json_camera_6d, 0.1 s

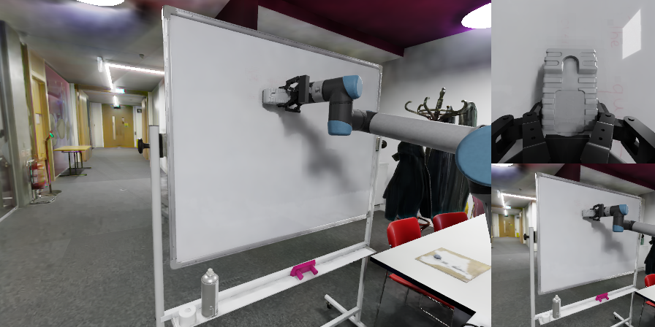R 146 -273 918, -71 -9 69, 2 -99 -10, 52. Camera 639, 3 -99 -14
{"arm": {"position": [0.146, -0.273, 0.918], "rotation": [-0.699, 0.060, -0.712, 0.022, -0.994, -0.105], "gripper": 0.052}}

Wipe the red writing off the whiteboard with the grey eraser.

{"arm": {"position": [0.130, -0.285, 0.905], "rotation": [-0.728, 0.059, -0.683, 0.017, -0.994, -0.104], "gripper": 0.012}}
